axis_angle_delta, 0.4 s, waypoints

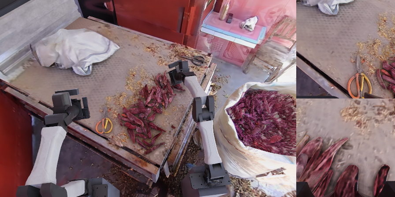R 652 -253 14, 68 24 -69, 37 -93 5, 39. L 337 306 215, 72 -1 -69, 0 -100 2, 73. Camera -127 -5 971, 57 -4 -82, -10 -99 -3

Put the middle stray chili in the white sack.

right position: -4.0 -1.8 13.2; rotation: 0.09 -0.38 -0.92 3.1; gripper: 3.7
left position: 0.0 0.0 0.0; rotation: 0.13 0.98 0.15 0.1
